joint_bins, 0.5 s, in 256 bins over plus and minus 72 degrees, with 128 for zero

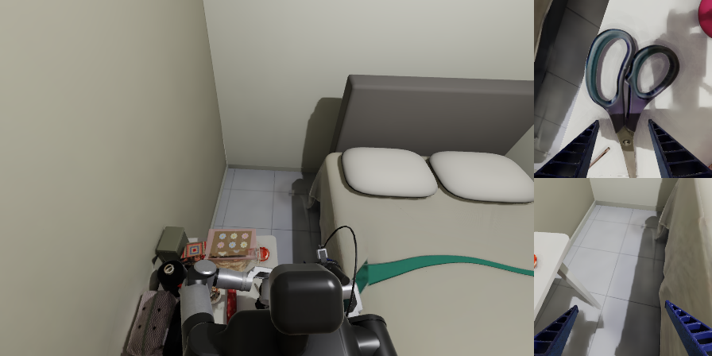R joints 2 -8 2 -120 -14 57 -95, 430 -204 98, 79 15 -60, 17 -98 -3, 103. L joints -68 31 -87 -104 55 75 149, 258 34 15, 0 -1 -100, -44 90 -1, 60. Camera -112 68 1260, 69 -4 -72, -5 -100 1

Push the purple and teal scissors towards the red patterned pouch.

128 128 128 128 128 128 128 255 128 128 128 128 128 128 129 46
